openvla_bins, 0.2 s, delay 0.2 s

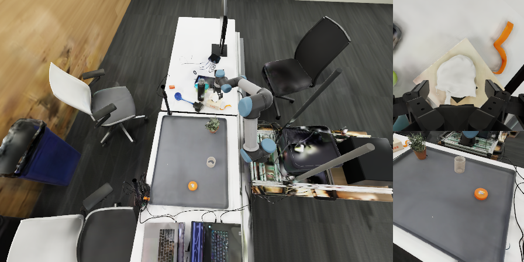R 196 -341 1749, 0 46 89, 49 77 -40, 85. Camera 1502, 0 -45 -89

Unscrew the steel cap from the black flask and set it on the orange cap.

114 116 114 128 131 134 254
